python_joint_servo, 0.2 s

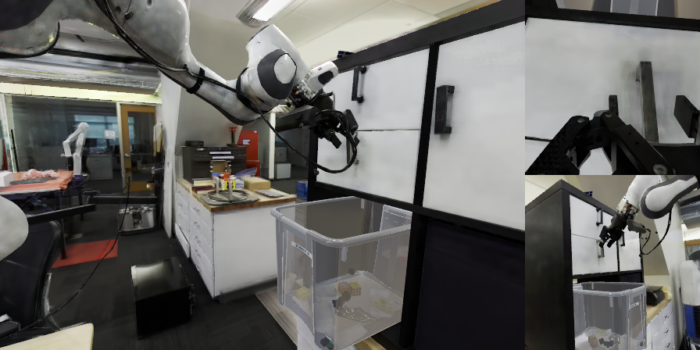R joints -28 6 31 -105 -23 157 17, 754 22 531, 74 -9 -67, 3 99 -10, 57. Camera 227 -454 542, 49 86 -15, 87 -49 2
arm.servo_j([-0.495, 0.100, 0.546, -1.832, -0.405, 2.735, 0.305])
arm.gripper.move(0.057)

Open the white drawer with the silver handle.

arm.servo_j([-0.482, 0.140, 0.548, -1.779, -0.425, 2.714, 0.309])
